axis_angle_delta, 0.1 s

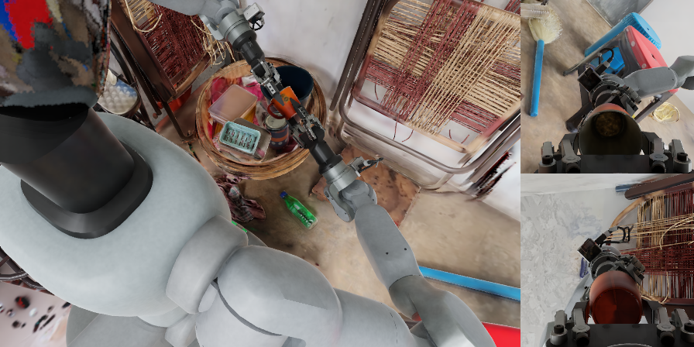R 445 17 539, 22 89 40, 9 39 -92, 57. L 448 32 544, -23 -87 -44, -72 -15 68, 63. Camera -28 -249 1122, 40 30 -86, 60 -80 0

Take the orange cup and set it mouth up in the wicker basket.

right position: 0.0 0.0 0.0; gripper: 8.7
left position: 0.0 0.0 0.0; gripper: 2.2
